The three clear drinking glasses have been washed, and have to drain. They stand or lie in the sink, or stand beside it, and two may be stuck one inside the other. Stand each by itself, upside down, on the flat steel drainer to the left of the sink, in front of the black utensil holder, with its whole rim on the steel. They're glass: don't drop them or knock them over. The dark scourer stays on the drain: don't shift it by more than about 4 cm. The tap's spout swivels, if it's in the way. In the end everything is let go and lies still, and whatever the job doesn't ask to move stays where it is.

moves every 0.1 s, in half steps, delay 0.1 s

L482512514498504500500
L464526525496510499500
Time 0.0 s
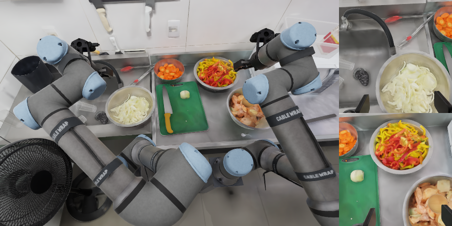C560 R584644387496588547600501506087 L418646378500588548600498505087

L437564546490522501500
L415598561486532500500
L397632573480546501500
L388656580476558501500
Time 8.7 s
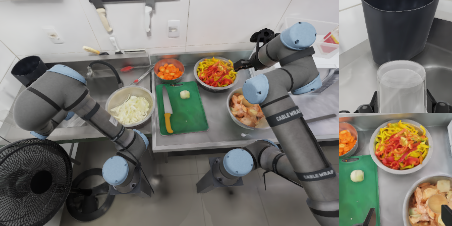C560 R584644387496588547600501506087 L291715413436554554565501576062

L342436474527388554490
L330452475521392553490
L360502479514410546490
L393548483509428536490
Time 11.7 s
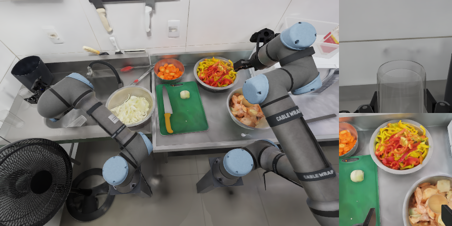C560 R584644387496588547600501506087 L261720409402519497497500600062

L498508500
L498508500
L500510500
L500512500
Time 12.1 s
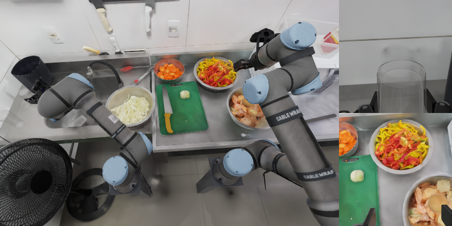C560 R584644387496588547600501506087 L261720409402519497497499600062

L500500500
hold
L500498500
L500496500
L500494500
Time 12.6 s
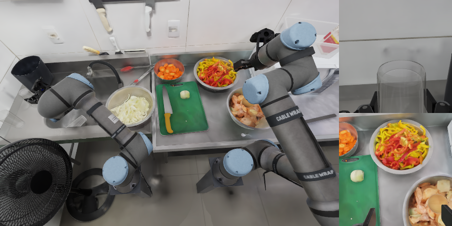C560 R584644387496588547600501506087 L261720409402518497497499600062

L500492500
L500492500
L500492500
L500492500
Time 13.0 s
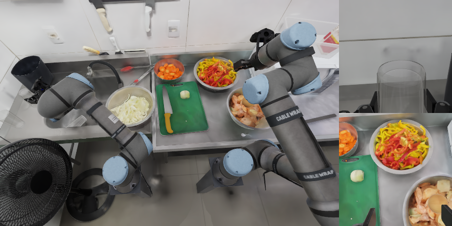C560 R584644387496588547600501506087 L261720409402519497497500600062

L500494500
L500496500
hold
hold
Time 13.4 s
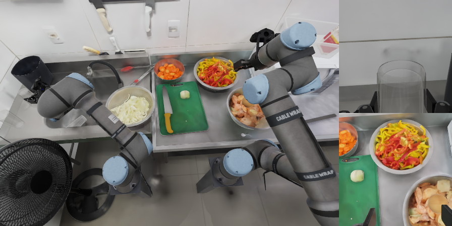C560 R584644387496588547600501506087 L261720409402519497497500600062

hold
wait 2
R483504524504496501500 L500500500502500502526
R468506546506490501500 L500500500502500502526
R419518564516476502500 L500500500502500502526
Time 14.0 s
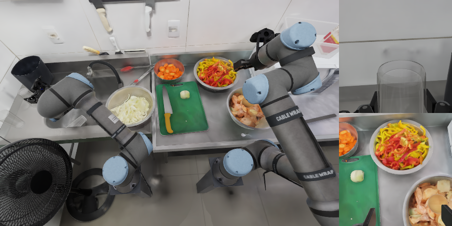C560 R584644388496588548600501506087 L261719409402519497497500600062

R375528574524466503500 L500502500500500500526
R331538568533450507500 L524488501500500500525
R300544560541438510500 L548472501498500498508
R282548545548426515500 L589440496499500492500
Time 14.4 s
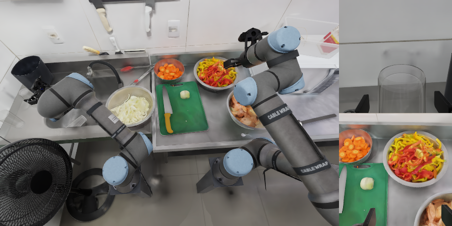C560 R571647396488583554598501519087 L261719409402518497497499600088

R271548534552418521500 L622406490500500486500
R265548521555412530500 L612382451501498462500
R262548512556406536500 L593366412502498440500
R263548504555402542500 L544372367503496416500
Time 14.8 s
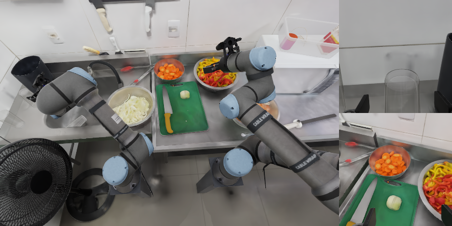C560 R544653402463569562587502550087 L273709407403525497497499600088

R264546498552400547500 L503384333504496398500
R267546491547400553500 L465410312505496388500
R270544487541402556500 L440428302506494384500
R272546483535404557500 L423454310506496396500
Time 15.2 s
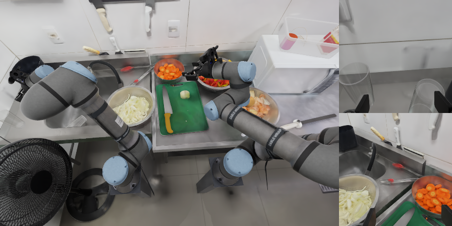C560 R514658403427545552559502581087 L273696392418557497496500600088

R273546479528408558500 L409472320506496408500
R277544480521416555500 L418504362505496432500
R283546479515422551500 L430532404504496454500
R301542479508436542500 L453534445504498474500
